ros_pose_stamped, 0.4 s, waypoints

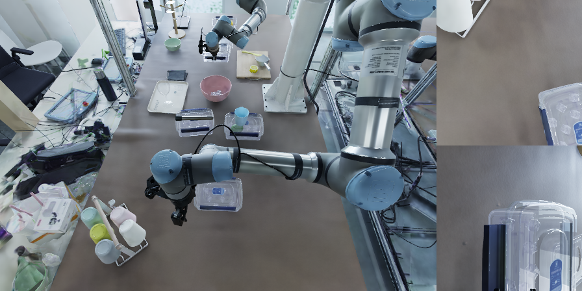R 458 -373 82, -2 -67 -74, -2 -74 67, 32. L 486 843 251, -6 -3 -100, -23 -97 5, 88. Camera 368 1123 1015, 3 -59 -81, -100 -4 0
right_pose: {position: {x: 0.4576, y: -0.3729, z: 0.0823}, orientation: {x: 0.932, y: -0.014, z: -0.007, w: 0.361}}
right_gripper: {position: 0.0323}
left_pose: {position: {x: 0.4861, y: 0.8433, z: 0.2507}, orientation: {x: 0.992, y: -0.119, z: -0.028, w: 0.020}}
left_gripper: {position: 0.0876}

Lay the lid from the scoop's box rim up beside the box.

right_pose: {position: {x: 0.4568, y: -0.3897, z: 0.0810}, orientation: {x: 0.921, y: -0.013, z: -0.009, w: 0.390}}
